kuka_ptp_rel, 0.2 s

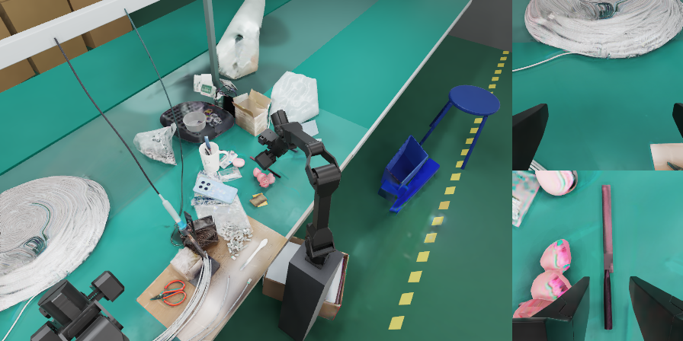R joints -36 101 76 -40 -10 -27, 355 -508 95, 44 -10 -89, -12 -99 5, 26. L joints 0 70 74 -44 1 1, 355 289 274, 77 -1 -64, -2 -100 0, 86. Camera -142 250 1052, 39 -53 -75, -80 -60 0

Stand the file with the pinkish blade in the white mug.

R: PTP_REL {A1 -1.17, A2 0.15, A3 -0.31, A4 -0.62, A5 -0.36, A6 -1.83}
R: GRIP(26.2)
L: GRIP(85.9)
